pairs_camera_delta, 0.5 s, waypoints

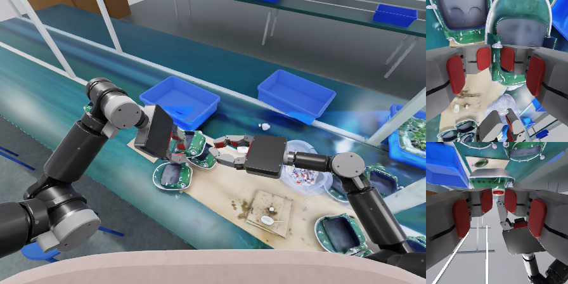R 1 22 718, -87 -11 47, -39 73 -56, 20. L -124 44 768, 29 37 88, 16 -93 34, 14. Base. Camera 808, 1 -61 -79

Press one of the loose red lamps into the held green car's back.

R: position x=-7 y=+1 z=+6 rotation rx=-0.1 ry=-0.1 rz=+0.3 grip=+1 | L: rotation rx=+0.0 ry=+0.1 rz=+0.1 grip=-1 | base forward=+0 left=+0 turn_left=+0.0
